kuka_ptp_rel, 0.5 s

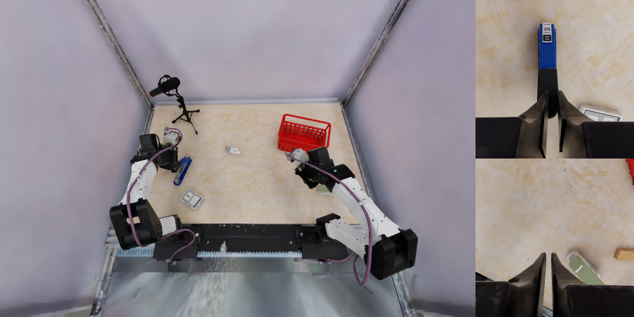R joints 19 55 43 -49 -3 -25, 205 -244 120, 43 21 -88, 66 -74 15, 7. L joints 13 72 50 -35 21 24, 294 327 124, 56 -24 -79, -32 -94 5, 10. Camera -159 18 973, 49 3 -87, 0 -100 -3

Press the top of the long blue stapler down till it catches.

R: PTP_REL {A1 -20.81, A2 0.52, A3 1.49, A4 -7.10, A5 -8.60, A6 -9.88}
R: GRIP(7.6)
L: PTP_REL {A1 1.22, A2 -0.41, A3 -4.83, A4 2.40, A5 -0.17, A6 1.36}
L: GRIP(9.1)
